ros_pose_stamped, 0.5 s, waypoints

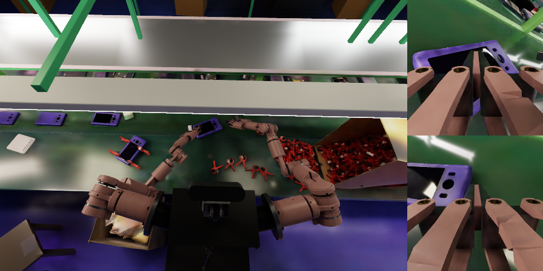R 632 -119 77, 54 54 -65, 61 -78 -14, 0. L 586 77 70, 76 -43 -48, -16 -85 51, 0. Camera -129 31 1253, 48 1 -88, 3 -100 0
right_pose: {position: {x: 0.6317, y: -0.1189, z: 0.0767}, orientation: {x: -0.868, y: -0.269, z: -0.369, w: 0.194}}
right_gripper: {position: 0.0000}
left_pose: {position: {x: 0.5862, y: 0.0765, z: 0.0700}, orientation: {x: 0.860, y: 0.045, z: 0.428, w: 0.274}}
left_gripper: {position: 0.0000}

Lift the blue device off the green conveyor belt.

right_pose: {position: {x: 0.6337, y: -0.1186, z: 0.0799}, orientation: {x: -0.868, y: -0.268, z: -0.370, w: 0.196}}
left_pose: {position: {x: 0.5090, y: 0.1389, z: 0.0581}, orientation: {x: 0.843, y: 0.041, z: 0.475, w: 0.250}}
